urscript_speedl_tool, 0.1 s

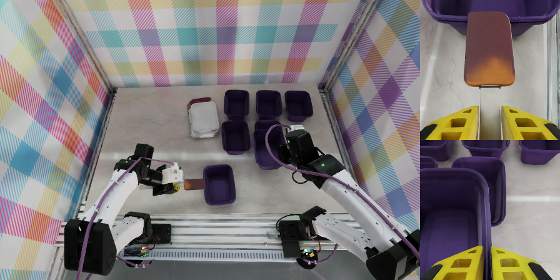R 255 761 421, -1 71 70, 100 0 2, 6. L -158 848 317, 62 79 6, 9 1 -100, 16. Camera 947, -3 85 52, 100 4 0

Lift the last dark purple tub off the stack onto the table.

speedl(in_tool([0.106, 0.286, 0.056, -0.18, 0.23, 0.09]), a=5) # right
rq_move(255) # right
speedl(in_tool([0.000, 0.000, 0.000, 0.00, 0.00, 0.00]), a=5) # left
rq_move(255) # left
